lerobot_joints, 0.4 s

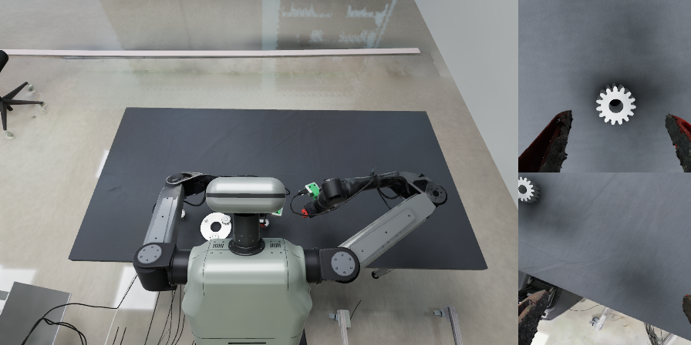R joints 50 118 -19 0 -88 78, 234 -254 238, 13 4 -99, 37 -93 1, 92. L joints -18 172 -62 25 83 -8, 273 -61 84, -6 -25 -97, -98 21 0, 64. Camera -156 -33 1198, 51 0 -86, -1 -100 0
{"right_j1.pos": 50.4, "right_j2.pos": 118.4, "right_j3.pos": -18.8, "right_j4.pos": -0.4, "right_j5.pos": -87.8, "right_j6.pos": 78.1, "right_grip.pos": 100, "left_j1.pos": -17.8, "left_j2.pos": 171.9, "left_j3.pos": -61.7, "left_j4.pos": 25.0, "left_j5.pos": 83.2, "left_j6.pos": -8.3, "left_grip.pos": 70}

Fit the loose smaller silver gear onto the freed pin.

{"right_j1.pos": 50.6, "right_j2.pos": 118.4, "right_j3.pos": -19.2, "right_j4.pos": -0.2, "right_j5.pos": -87.8, "right_j6.pos": 77.7, "right_grip.pos": 100, "left_j1.pos": -16.0, "left_j2.pos": 171.8, "left_j3.pos": -62.8, "left_j4.pos": 26.7, "left_j5.pos": 83.3, "left_j6.pos": -7.3, "left_grip.pos": 70}
